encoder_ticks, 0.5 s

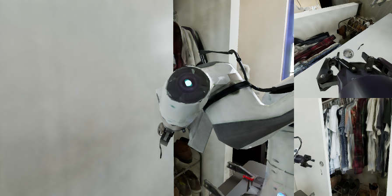R joints -5 -49 73 -163 -18 134 47, 311 179 216, 65 -55 -52, -5 65 -76, 89. Camera -67 566 401, 80 -58 -12, -59 -81 -2
1996,1494,2880,193,1848,3570,2580,89

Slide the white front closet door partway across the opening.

done
